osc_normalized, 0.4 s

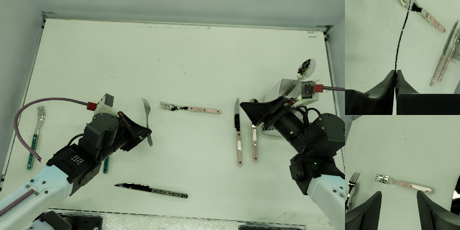R 373 -210 153, 81 53 -26, 23 -69 -69, 43. L 293 88 93, 61 -41 -68, 34 -64 69, 2. Camera 157 -4 749, 28 2 -96, 6 -100 -1

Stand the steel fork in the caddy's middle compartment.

[0.009, 0.284, -0.023, 0.340, 0.163, 0.252, 0.02, 0.137, -0.065, 0.071, -0.376, -0.065, -0.197, 1.00]
